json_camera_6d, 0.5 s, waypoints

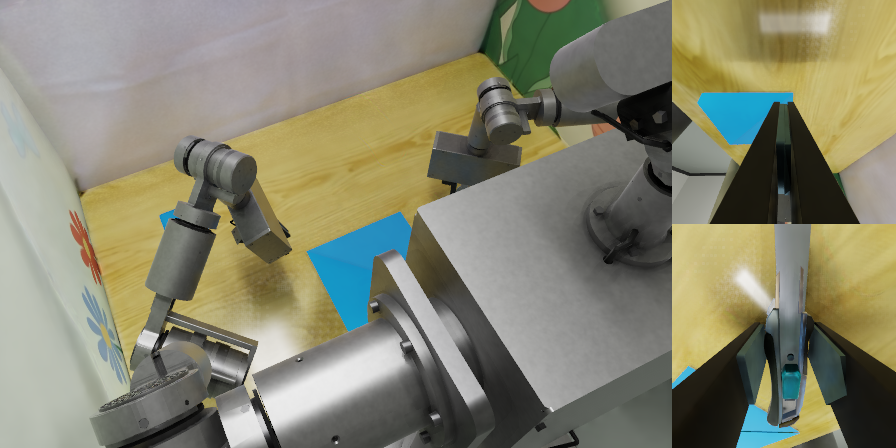R 248 -53 1167, 1 54 84, 97 21 -14, 33. L -96 19 1011, 31 38 87, -43 -77 48, 0. Camera 992, 0 -54 -84
{"right": {"position": [0.248, -0.053, 1.167], "rotation": [0.254, -0.816, 0.520, 0.967, 0.211, -0.141], "gripper": 0.033}, "left": {"position": [-0.096, 0.019, 1.011], "rotation": [-0.850, 0.521, 0.078, -0.425, -0.766, 0.482], "gripper": 0.000}}

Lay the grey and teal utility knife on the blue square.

{"right": {"position": [0.168, -0.026, 1.119], "rotation": [0.631, -0.651, 0.421, 0.775, 0.534, -0.337], "gripper": 0.000}, "left": {"position": [-0.082, 0.017, 1.009], "rotation": [-0.851, 0.520, 0.078, -0.424, -0.766, 0.484], "gripper": 0.000}}
